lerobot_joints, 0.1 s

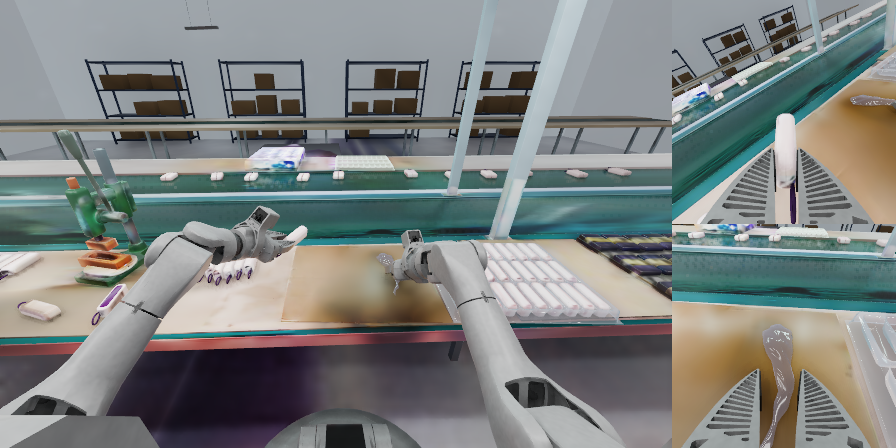R joints -65 0 -4 -95 -1 -64 3, 479 -180 28, 76 7 -64, 10 -100 1, 50. L joints 69 29 12 -110 0 48 -27, 468 165 148, 82 -34 -45, -51 -79 -34, 27. Base. Camera -242 23 571, 89 -1 -46, -1 -100 0
{"right_j1.pos": -65.0, "right_j2.pos": 0.1, "right_j3.pos": -4.1, "right_j4.pos": -95.2, "right_j5.pos": -0.8, "right_j6.pos": -64.3, "right_j7.pos": 2.6, "right_grip.pos": 42, "left_j1.pos": 68.8, "left_j2.pos": 28.5, "left_j3.pos": 12.0, "left_j4.pos": -110.2, "left_j5.pos": 0.2, "left_j6.pos": 48.0, "left_j7.pos": -27.5, "left_grip.pos": 23, "forward.pos": 0.0, "left.pos": 0.0, "turn_left.pos": 0.0}

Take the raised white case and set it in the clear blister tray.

{"right_j1.pos": -65.8, "right_j2.pos": -3.7, "right_j3.pos": -6.0, "right_j4.pos": -100.3, "right_j5.pos": -0.5, "right_j6.pos": -66.1, "right_j7.pos": 6.8, "right_grip.pos": 43, "left_j1.pos": 69.8, "left_j2.pos": 31.4, "left_j3.pos": 12.8, "left_j4.pos": -110.8, "left_j5.pos": 0.2, "left_j6.pos": 43.0, "left_j7.pos": -30.2, "left_grip.pos": 18, "forward.pos": -0.2, "left.pos": -0.2, "turn_left.pos": 0.0}
